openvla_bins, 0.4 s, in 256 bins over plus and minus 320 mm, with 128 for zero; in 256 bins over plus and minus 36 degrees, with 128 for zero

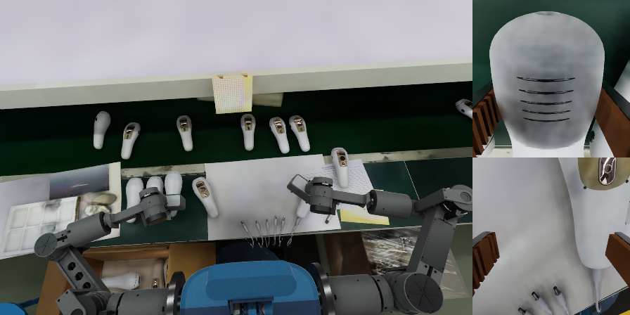R 257 155 1064, 0 28 96, 80 58 -17, 63. L -263 204 1081, 1 33 95, -100 6 -1, 47. Camera 1124, -2 -46 -89

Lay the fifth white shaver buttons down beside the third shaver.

142 131 134 157 170 86 233 128 128 128 128 128 128 6
